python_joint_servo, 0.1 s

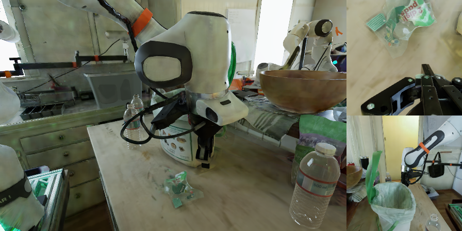R joints -14 6 -10 -129 15 137 8, 513 -190 94, 11 13 -99, 66 73 17, 0. Camera 290 -511 369, 36 87 -33, 92 -39 -3
arm.servo_j([-0.236, 0.099, -0.170, -2.251, 0.266, 2.398, 0.139])
arm.gripper.move(0.000)

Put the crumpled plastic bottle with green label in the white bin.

arm.servo_j([-0.233, 0.073, -0.173, -2.277, 0.238, 2.401, 0.158])
arm.gripper.move(0.040)
